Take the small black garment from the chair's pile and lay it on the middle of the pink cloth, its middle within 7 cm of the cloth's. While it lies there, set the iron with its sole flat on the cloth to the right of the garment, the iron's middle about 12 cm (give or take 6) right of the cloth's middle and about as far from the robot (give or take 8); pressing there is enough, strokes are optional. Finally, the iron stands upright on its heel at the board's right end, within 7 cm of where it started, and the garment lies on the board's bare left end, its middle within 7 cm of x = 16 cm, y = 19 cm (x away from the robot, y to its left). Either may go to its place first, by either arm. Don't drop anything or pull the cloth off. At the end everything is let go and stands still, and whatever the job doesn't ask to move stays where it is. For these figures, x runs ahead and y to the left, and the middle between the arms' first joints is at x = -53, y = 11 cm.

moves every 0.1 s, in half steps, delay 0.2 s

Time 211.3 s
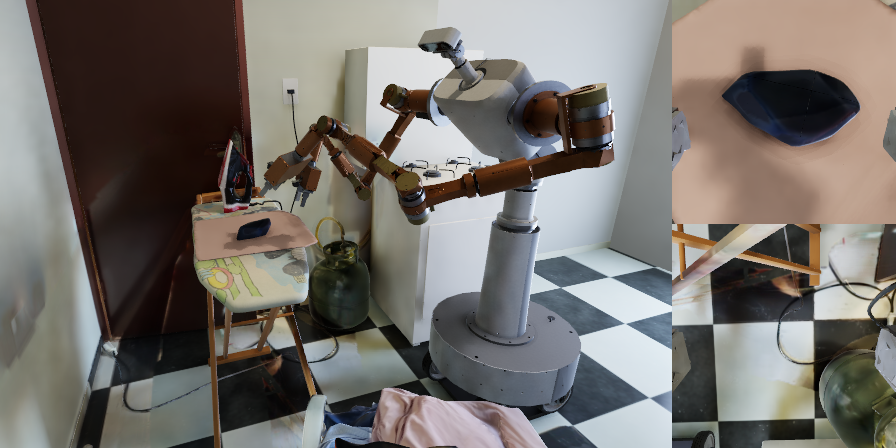C520 R463623651471595491465498594055e529619685 L446587567438574526538499592068e545564490

hold
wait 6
R494492504498496499500e492496504
R482468519491486501500e475488516
R468442533484476503500e458476531
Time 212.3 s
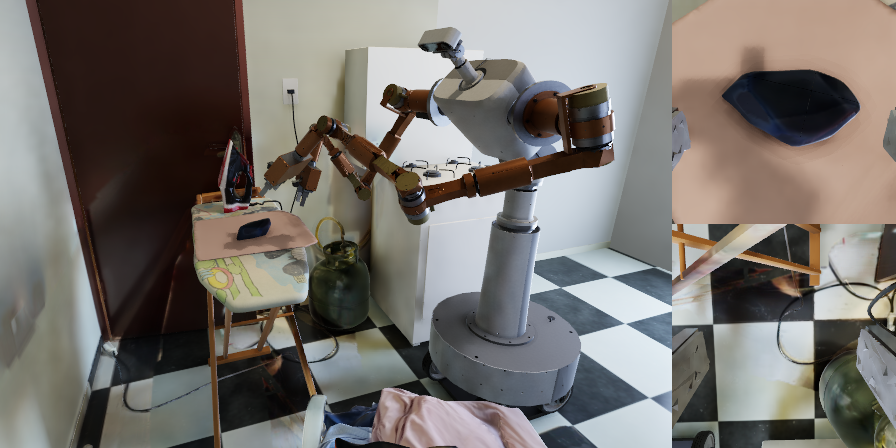C520 R463622651471595491464498593052e527618686 L446587567438574526538499593068e545564490

R465424542478470507500e449470539
R469422542479472509500e454470536
R481444529488482508500e467478524
R491476512496492505500e486490510
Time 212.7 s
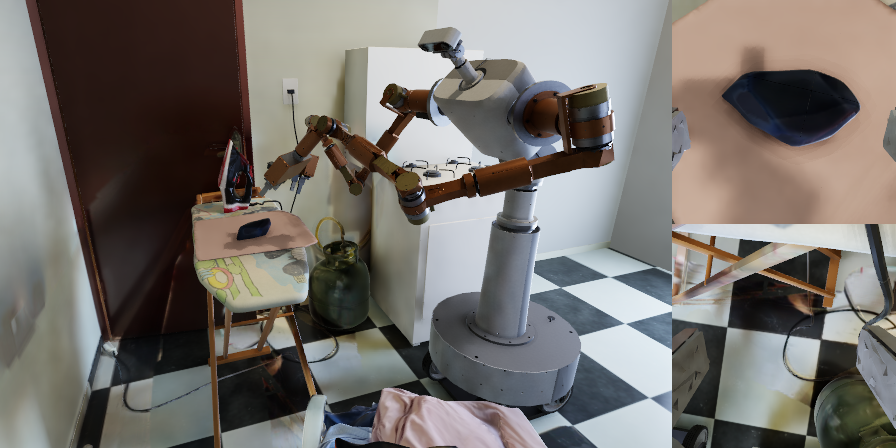C520 R456608658471591472446509584052e520615691 L446587567438574526538499593068e545564490

R499494502
hold
hold
hold
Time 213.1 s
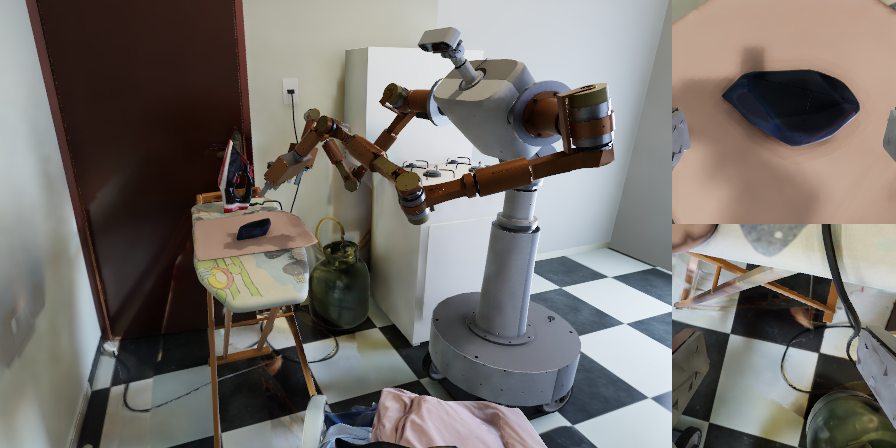C520 R455605661469590469443508582052e517612694 L446587567438574526538499592068e545564490

R498502499e498500499
R494504498498494499500e497498501
R489506496496486499500e495498502
R482508496492480499500e495496502
R479508494489474500500e495496502
R475510493487470501500e492494504
R471510491484466503500e492494505
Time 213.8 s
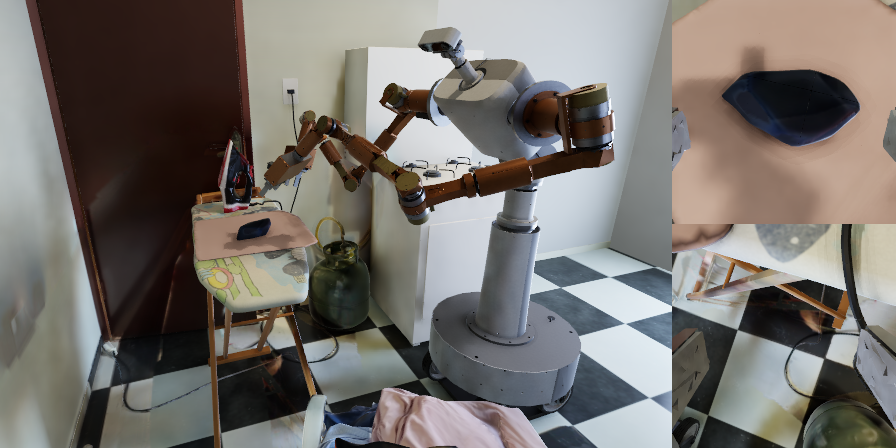C520 R453607659476589461431513571052e517612694 L446587567438574526538499592068e545564490

R469510491481464506500e490492505
R467506490476464508500e490494505
R466504489472464511500e490492505
R462500492468466516500e491492507
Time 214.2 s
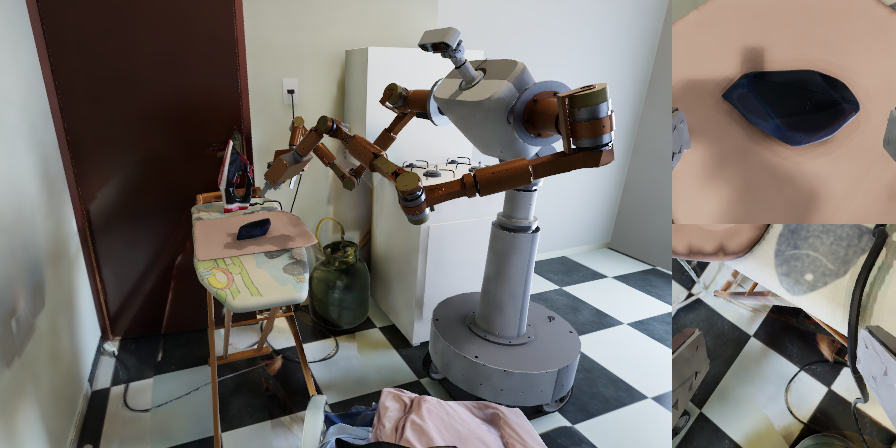C520 R446609656485581443414518548052e515611695 L446587567438574526538499592068e545564490

R460498493465470519500e491492507
R459494495464472523500e489492507
R460490500462476526500e489492507
R458486504460482526500e491492507
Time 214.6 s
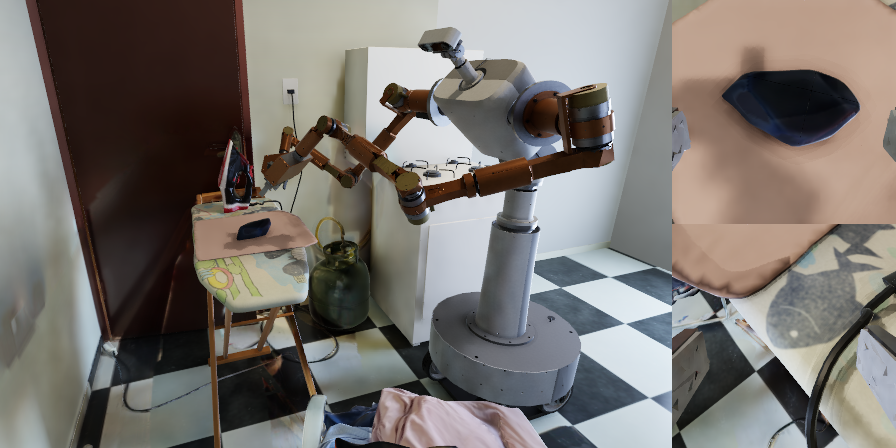C520 R438608655492562422403513521052e513609696 L446587567438574526538499592068e545564490

R459486508462488528500e491492507
R457484512464492529500e492492505
R458486514464496527500e491492507
R460486517466500528500e493494506
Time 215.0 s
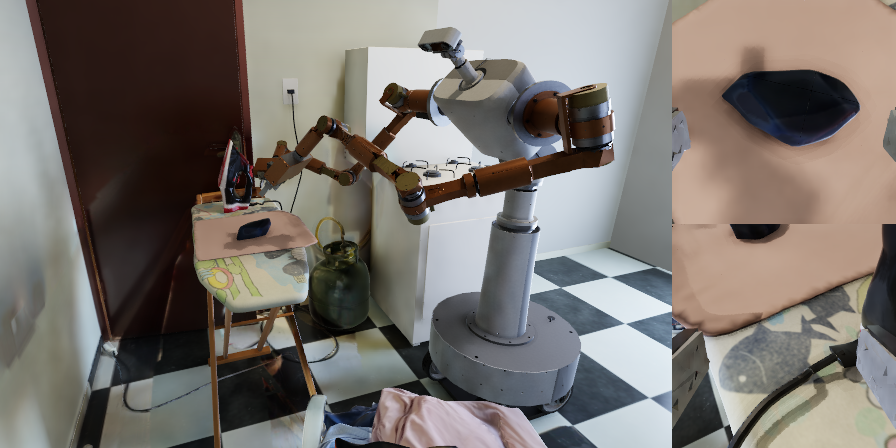C520 R430605656490535407400496509052e511608697 L446587567438574526538499592068e545564490

R464488521471504526500e494494504
R467488520474506522500e495496502
R472490517478508519500e497496503
R477494515484508515500e497498503
